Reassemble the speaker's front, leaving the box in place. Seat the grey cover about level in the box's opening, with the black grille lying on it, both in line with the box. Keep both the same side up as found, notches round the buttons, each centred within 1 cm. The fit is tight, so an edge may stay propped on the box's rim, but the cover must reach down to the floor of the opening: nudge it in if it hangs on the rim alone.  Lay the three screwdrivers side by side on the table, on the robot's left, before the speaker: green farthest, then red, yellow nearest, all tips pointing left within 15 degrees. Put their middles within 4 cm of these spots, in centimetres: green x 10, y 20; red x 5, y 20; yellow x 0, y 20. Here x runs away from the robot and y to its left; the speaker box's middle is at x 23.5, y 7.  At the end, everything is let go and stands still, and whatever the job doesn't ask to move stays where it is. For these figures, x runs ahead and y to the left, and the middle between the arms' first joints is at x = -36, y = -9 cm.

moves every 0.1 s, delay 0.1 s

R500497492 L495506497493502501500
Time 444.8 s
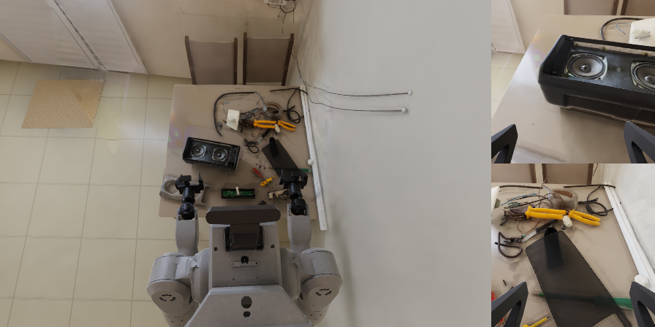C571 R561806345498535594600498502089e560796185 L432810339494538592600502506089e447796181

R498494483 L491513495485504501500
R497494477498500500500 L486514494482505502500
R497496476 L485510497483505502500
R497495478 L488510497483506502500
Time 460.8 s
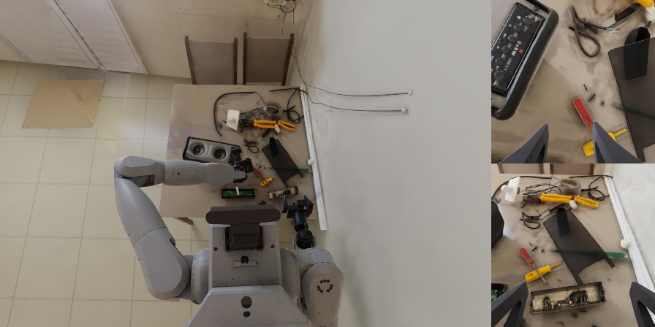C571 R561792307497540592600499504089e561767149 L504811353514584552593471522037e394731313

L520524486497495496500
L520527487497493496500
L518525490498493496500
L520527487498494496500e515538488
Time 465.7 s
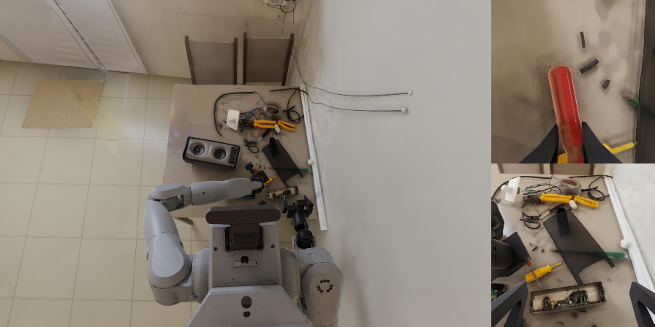C571 R561792307497540592600499504089e561767149 L524843346516587547582462543019e412773295

L474478499503517503490
L468487494503518504490
L465496486501518505490e459493481
L468494485501519504490e460497476
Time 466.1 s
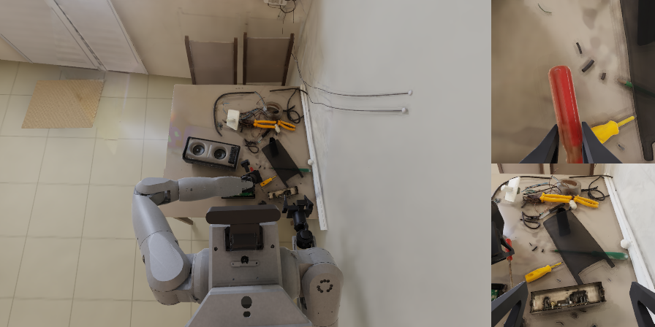C571 R561792307497540592600499504089e561767149 L515835343523586545591465521019e400762299

L469494485501518503490
L467498480500519504490
L468492488502519504490e465486481
L469488494503518503490e467489478
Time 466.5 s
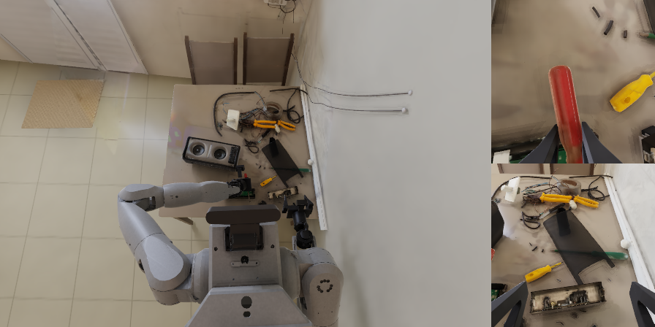C571 R561792307497540592600499504089e561767149 L504834334530588537595470494019e386758291

L470491491502517503490
L468499483500519505490
L469497487501519504490e472490475
L469492496502518503490e474494472
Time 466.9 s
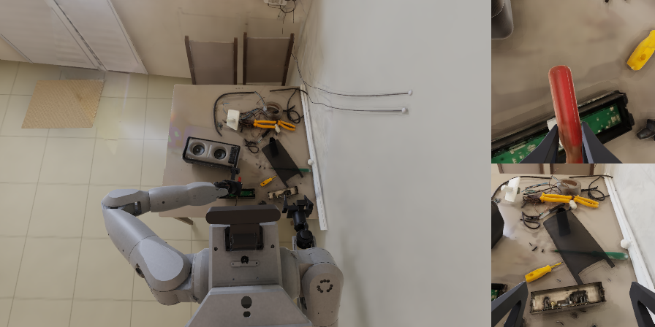C571 R561792307497540592600499504089e561767149 L493832328535589529591475467019e374752283

L468494498502518503490
L464505486500519505490
L467502491501518505490e479488479
L468496499504518503490e480489477
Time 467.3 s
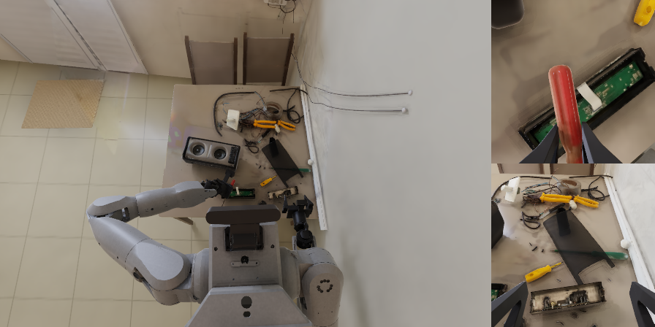C571 R561792307497540592600499504089e561767149 L481832324539590520579479442019e365747275

L468497502505518501490
L463505495503519502490
L462504500503518502490
L463500511505517502490e485487482
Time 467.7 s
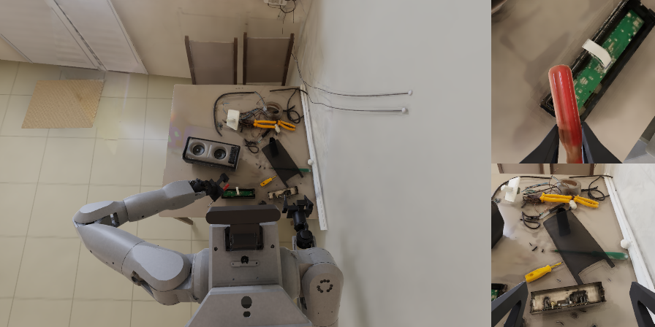C571 R561792307497540592600499504089e561767149 L472832321543589513561482423018e359742268

L465499514506517501490e488491482
L465505509505517501490
L464512499502518502490
L465507507504518501490e493495488
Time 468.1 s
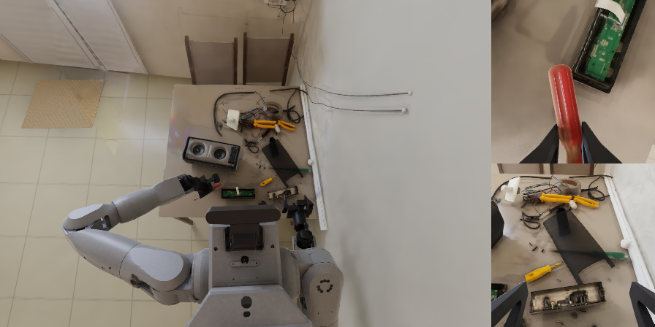C571 R561792307497540592600499504089e561767149 L457834323544590506535489407018e354737263

L467500517506518500490e494499487
L466503514506519500490
L463513501502518502490
L468512502502518501490
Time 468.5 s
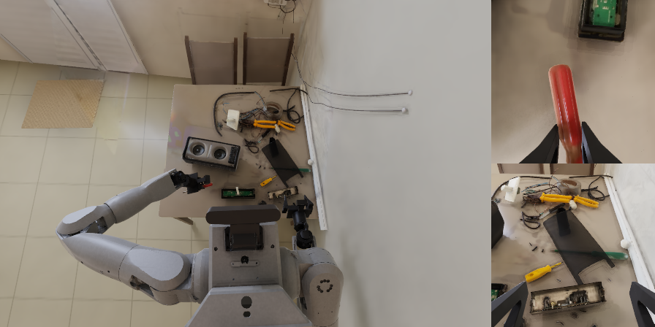C571 R561792307497540592600499504089e561767149 L444835327544590500507497400018e352735259

L474508509504518501490e500505495
L486501512504510500490e501508494
L495509506502503499490
L497521491
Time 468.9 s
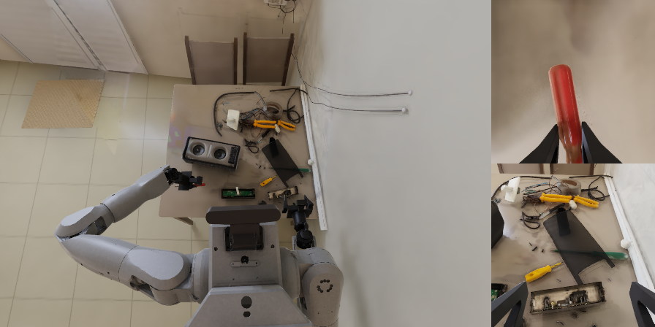C571 R561792307497540592600499504089e561767149 L435837331542591498489503401018e352735258

L498523491
L500514500
L500508504
L500504505
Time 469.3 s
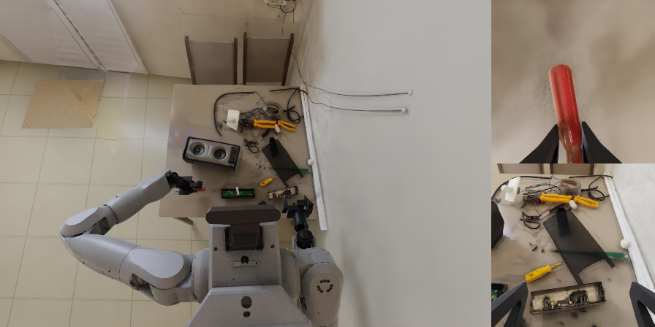C571 R561792307497540592600499504089e561767149 L434846326542590494488498401018e353738258

L500505502e502508497
L501506503e503509498
L502509498
L501511494
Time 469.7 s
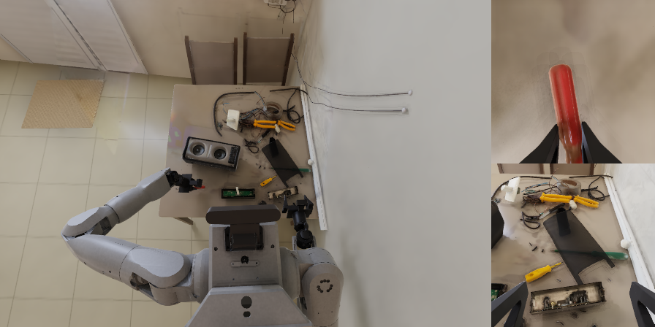C571 R561792307497540592600499504089e561767149 L433846330542590496489501401018e354740258

L502505498500501500519
L501501501501500500519
L501499502501500500516
hold
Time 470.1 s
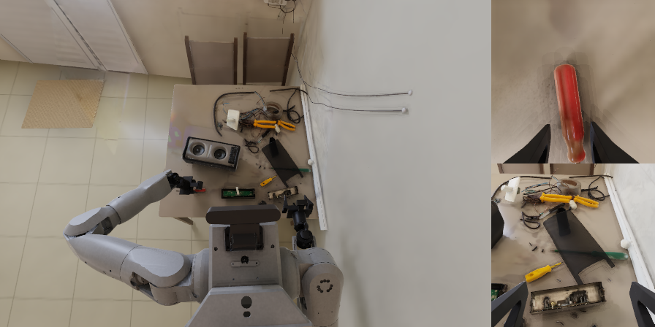C571 R561792307497540592600499504089e561767149 L433850327542590495488500401034e354741258

L500499502
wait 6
L501492500
L501484500
L506471499
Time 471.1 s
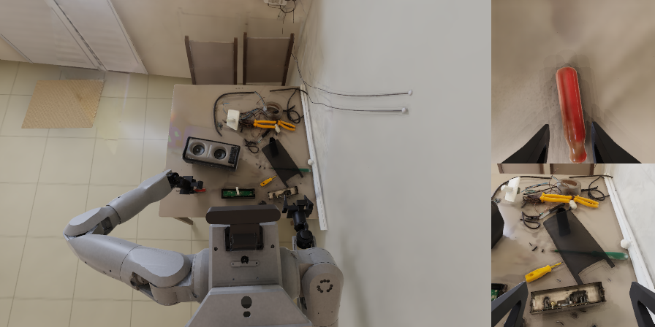C571 R561792307497540592600499504089e561767149 L434848327543590495488500401035e354741258

L509463502501501501500
L522471503502504501500
L531483502502506501500
L533492499501506501500
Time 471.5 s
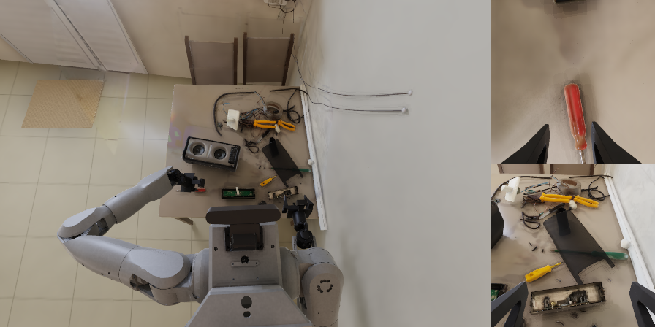C571 R561792307497540592600499504089e561767149 L439836329541591495485502401035e353738258

L535494496501506501500
L535494497502506502500e512515513
L532494497501505501500e512514511
L535492499502505500500
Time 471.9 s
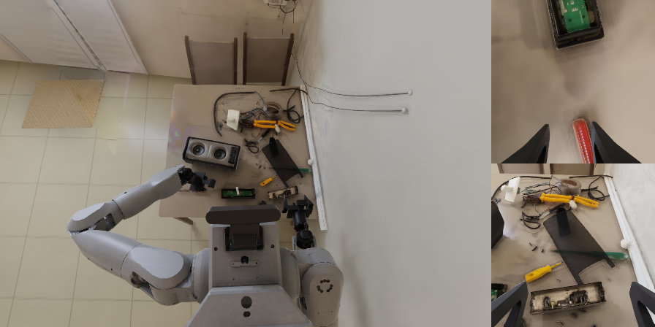C571 R561792307497540592600499504089e561767149 L452833329538592494477504403035e357742264

L535496494501506501500
L532494497501505502500
L535492499501505501500
L536490501502506501500
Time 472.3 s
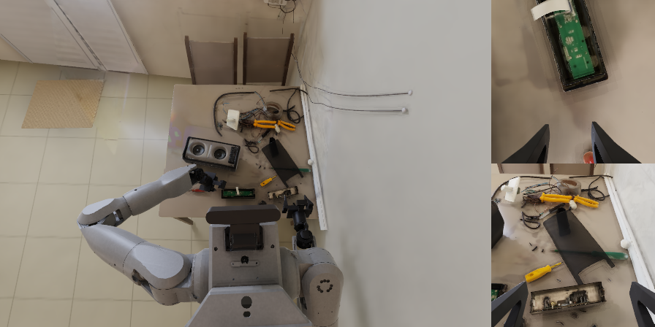C571 R561792307497540592600499504089e561767149 L465832327536593493470504405035e362746271

L532492501502506501500
L534493498502506501500
L535493499502506502500e523514519
L532493499501505502500e521513516
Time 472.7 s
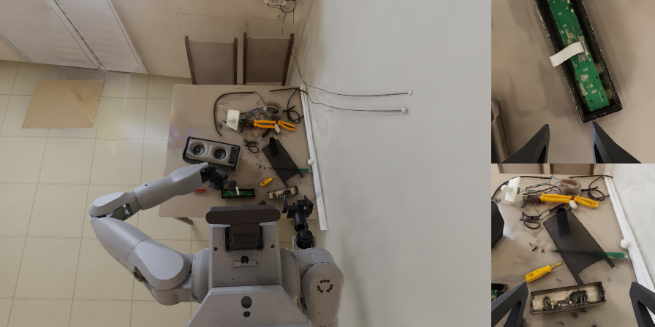C571 R561792307497540592600499504089e561767149 L477829328533594493462506408035e369750279

L536493500501505500500
L536495499501506501500
L531497500502505502500
L534495502502505501500
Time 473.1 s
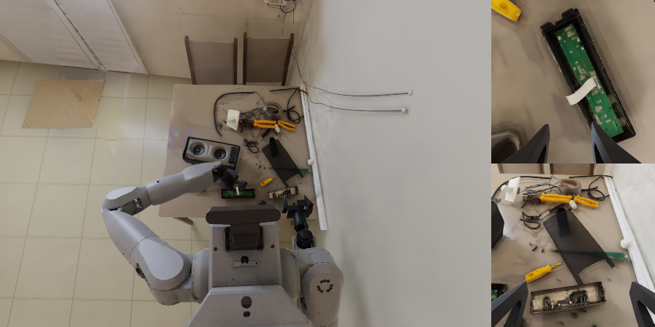C571 R561792307497540592600499504089e561767149 L490827328530595492455507411035e378754286

L536494503502506501500
L531496504502505502500
L533496502502505502500
L535496503502506501500
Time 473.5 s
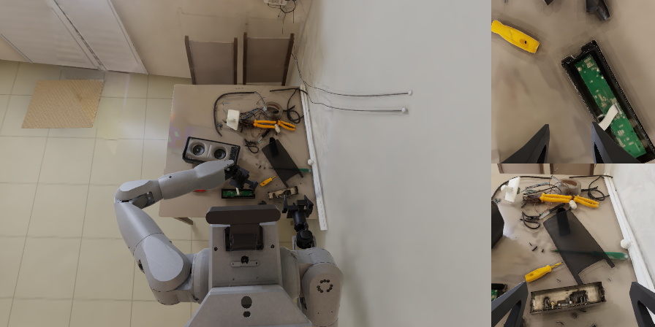C571 R561792307497540592600499504089e561767149 L503825330528596493449509415035e388756295

L531497504502505501500e528508514
L533497504502505501500e530509513
L536498503502506500500
L532500501502505501500
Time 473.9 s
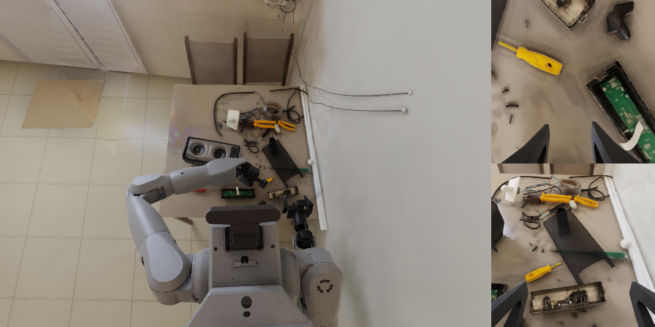C571 R561792307497540592600499504089e561767149 L515823333526596495443511419035e399758302

L533500501502506501500
L535499505502506501500
L532498508503505500500
L534498506503506500500e533505508
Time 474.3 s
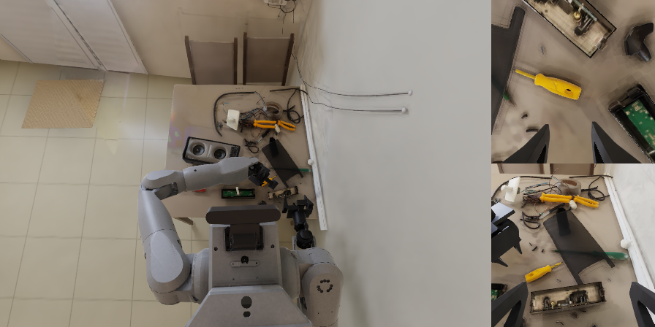C571 R561792307497540592600499504089e561767149 L526824334524597494438511423035e410759307

L535500504502507501500e536507507
L531502506502505501500
L535501503501505500500
L535502503502506500500
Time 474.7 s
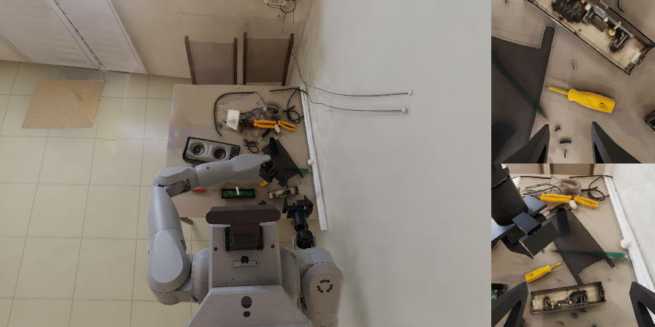C571 R561792307497540592600499504089e561767149 L541823338523597497431514429035e424760311

L531503505502505501500
L533500506502506501500
L536500508503506501500e538502502
L532500507503505501500e534504499
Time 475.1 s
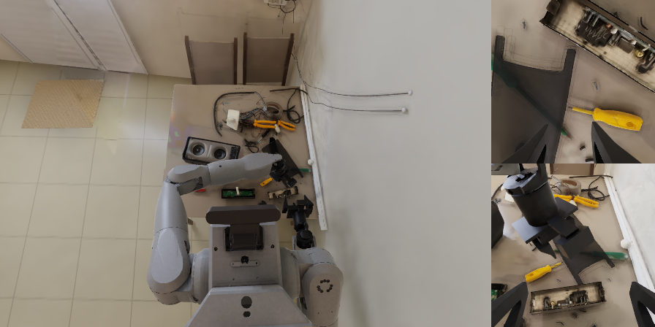C571 R561792307497540592600499504089e561767149 L553824341521598498426515435035e437760313

L534500504502505500500
L536503502501506500500
L530504504501505501500
L532501503502506501500
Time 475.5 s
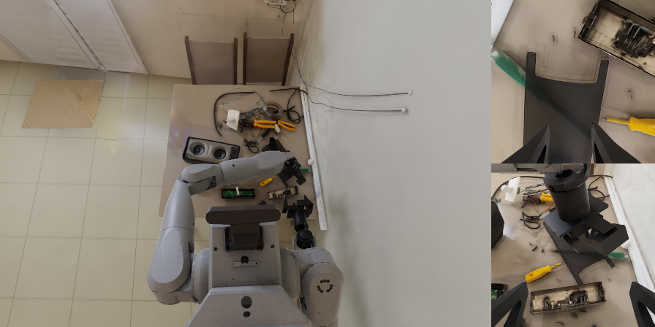C571 R561792307497540592600499504089e561767149 L566825344521598499421516441035e451760314

L532501505502506501500
L529501506503505501500e532501494
L520499503502503500500e521503493
L514504500
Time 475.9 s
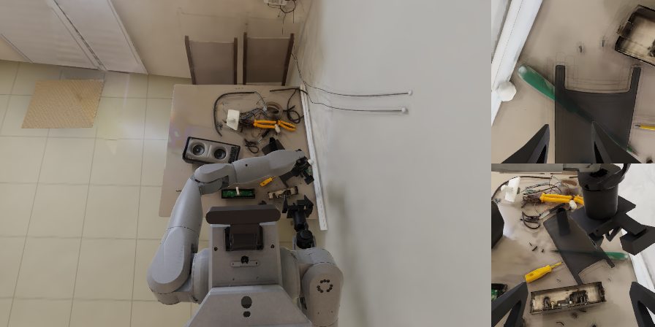C571 R561792307497540592600499504089e561767149 L577824348520598502417518447035e463759314

L509511498499501500500
L508512500500501501500
L507508499
L506506499
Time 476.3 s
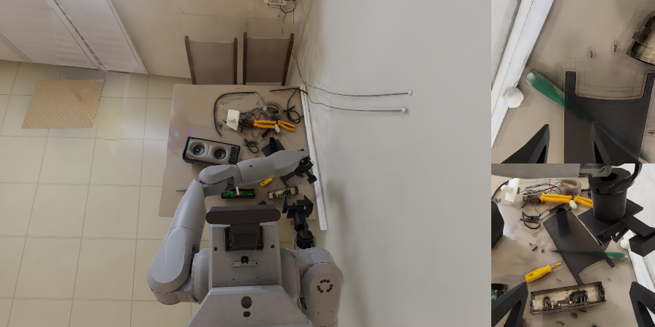C571 R561792307497540592600499504089e561767149 L580827349519598502416517448035e468760312

L503507499
L501509499
L500510499e503508493
L501510499e504509492
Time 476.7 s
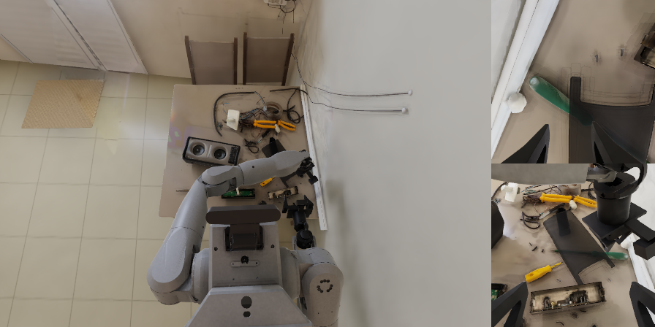C571 R561792307497540592600499504089e561767149 L582829349520598502416518449035e470760311

L501507497
L501503496
L500501498
hold
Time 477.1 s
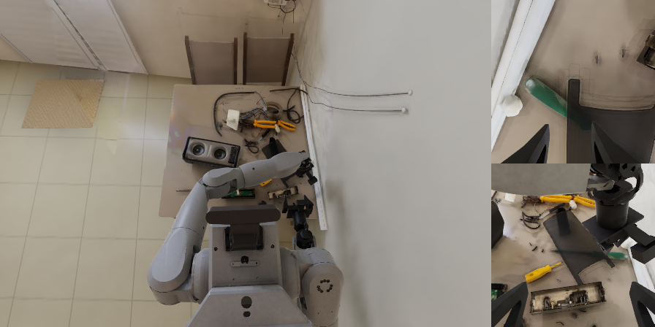C571 R561792307497540592600499504089e561767149 L582832349520598502416518448035e471762309

hold
L502514498
L504524497500501500500
L505528495
L503522493
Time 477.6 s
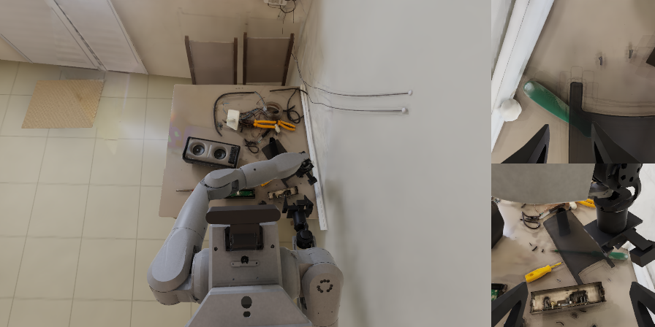C571 R561792307497540592600499504089e561767149 L583836349520598502416518449035e473763308

L504516497
L503513500
L502511501
L502510500e506507491
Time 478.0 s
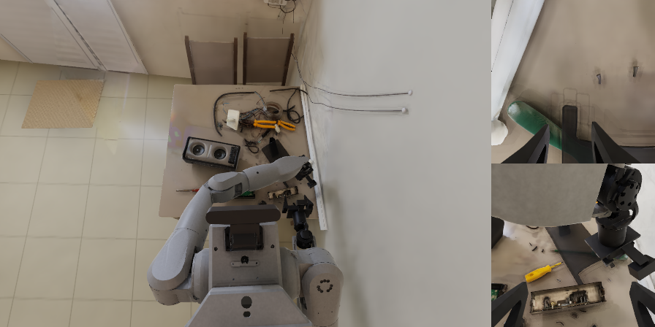C571 R561792307497540592600499504089e561767149 L585843347520598501416517449035e476766305

L501509500e506507491
L502510496
L501510496
L502509499
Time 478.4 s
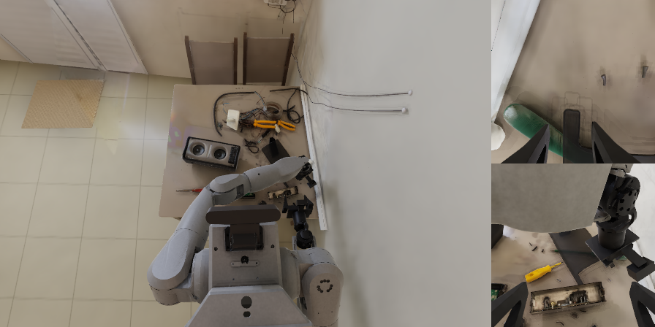C571 R561792307497540592600499504089e561767149 L585846348519598502416518449035e478767303

L501506500
L500503499500501500465
L500502499500501500465
L500501500500500500480
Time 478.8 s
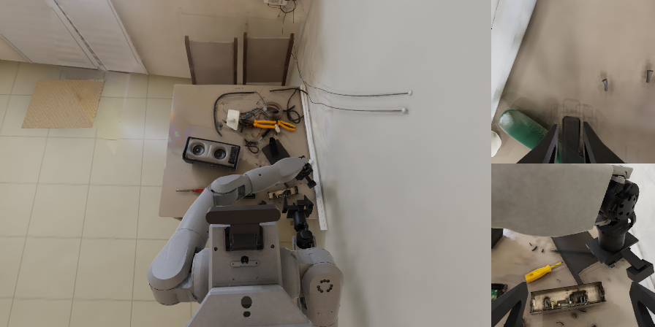C571 R561792307497540592600499504089e561767149 L585848348519598502416518449016e480767302

L500501500500500500489
L500501500500500500489
L500501500500500500489
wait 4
L500492500
L500483500
L499464501
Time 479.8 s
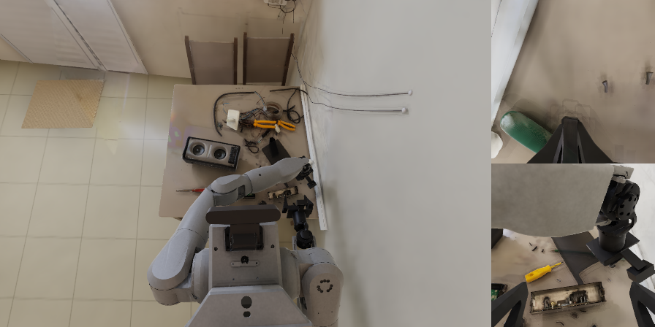C571 R561792307497540592600499504089e561767149 L586847347519598501415517450012e479767303

L499449504
L488447513500496499490
L478453517500493499490
L465464518499490500490
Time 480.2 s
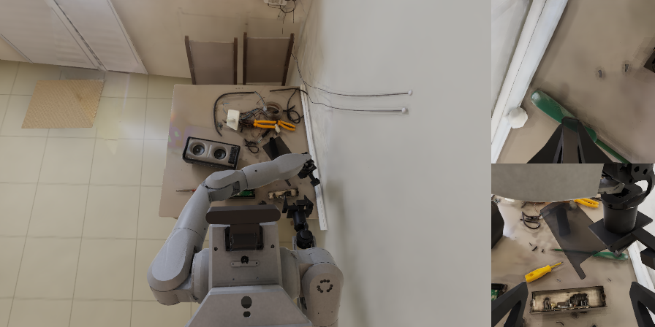C571 R561792307497540592600499504089e561767149 L585829346521598500416518448012e472764307

L458470521498489501490
L456471521498488501490
L457470520498489501490
L461473519499491500490
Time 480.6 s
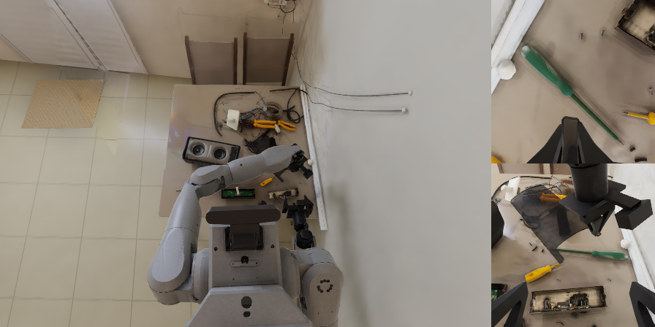C571 R561792307497540592600499504089e561767149 L569818352520598500425515436012e458762312

L464478519499492499490
L465484516498492500490
L476490510499495501490
L475492511499494500490
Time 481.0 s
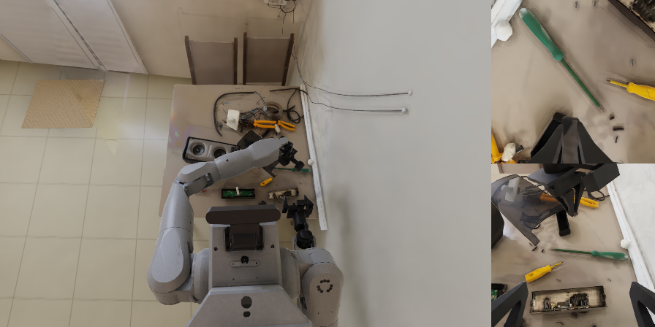C571 R561792307497540592600499504089e561767149 L558811357521598500431514429012e447760314

L472489512499492499490
L475489511499493499490
L468493515499492500490
L466494514498491500490
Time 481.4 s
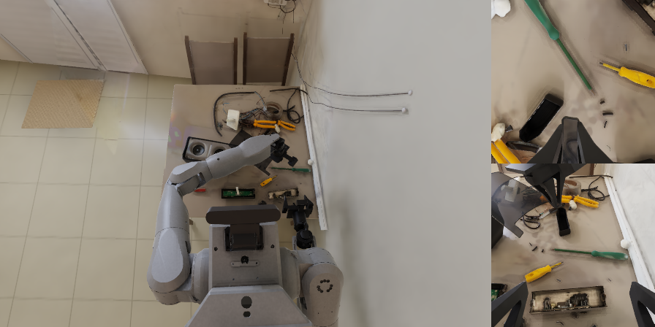C571 R561792307497540592600499504089e561767149 L548808360522598500437514423012e439760314

L474494510498493499490
L472496512498493500490
L468496513498492500490
L473495510499493499490
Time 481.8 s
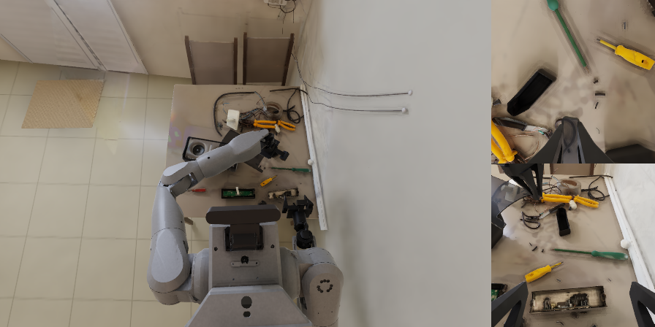C571 R561792307497540592600499504089e561767149 L536806365522598501447513416012e429760313

L469497512499493499490
L466498513498492499490e473495497
L469498512498492499490e476494498
L465498515499492500490
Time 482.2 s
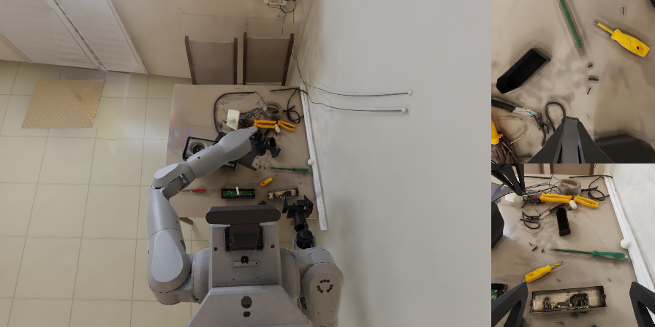C571 R561792307497540592600499504089e561767149 L525806368524597499455511411012e421760310

L464496517500492500490
L468495515499493499490
L467497513498492500490
L465498514498492500490
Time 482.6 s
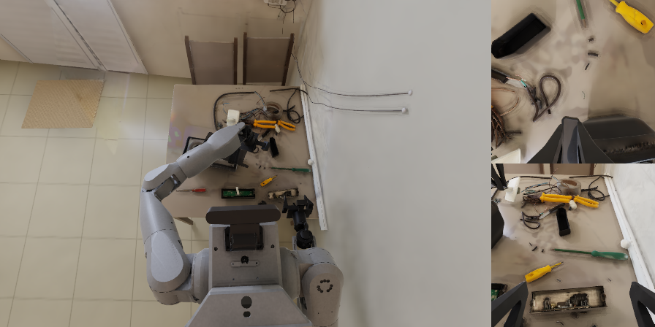C571 R561792307497540592600499504089e561767149 L512805374524597501464510407012e412758308

L467498513499492499490
L467499513499492499490
L468499512498493500490
L472499510498494500490
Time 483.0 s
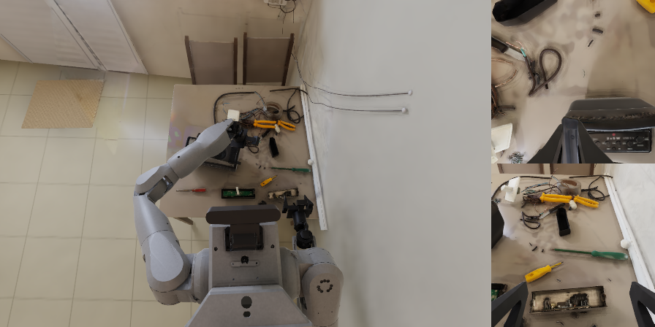C571 R561792307497540592600499504089e561767149 L501804378525597502472509404012e406758306

L479498509499495500490
L484500507499496499490
L487502506499496499490
L489503505500497500490
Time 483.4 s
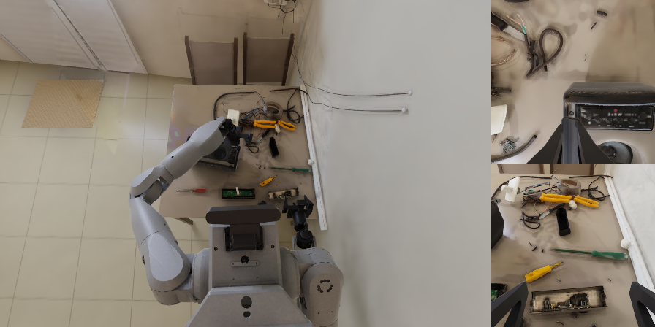C571 R561792307497540592600499504089e561767149 L492805381526597502479507403012e401757304

L491503503
L494503502
L497505501
L498505501
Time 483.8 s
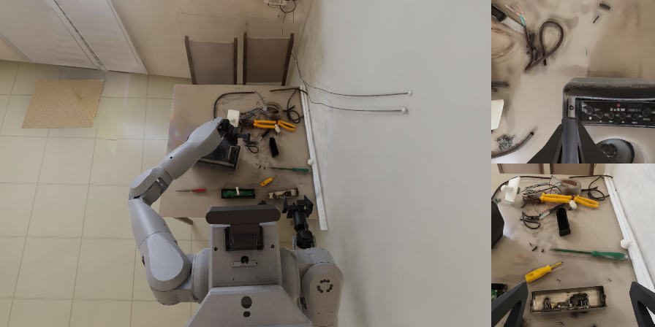C571 R561792307497540592600499504089e561767149 L490807382526597502481507402012e401758302

L499506501
L499505500
hold
hold
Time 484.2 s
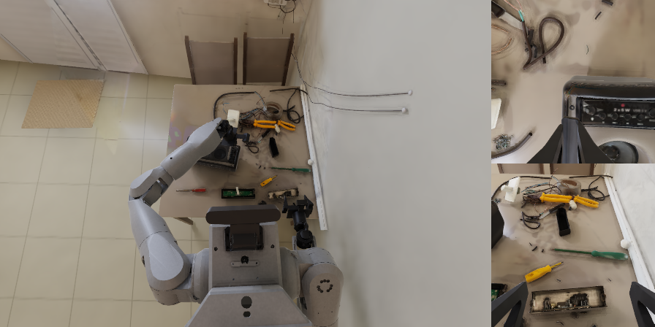C571 R561792307497540592600499504089e561767149 L489810382526597502481507402012e401759302

L500497501
L500497501
L500498501
L500498501
L500498501
L500498501
L500504501500500499490
L500509502
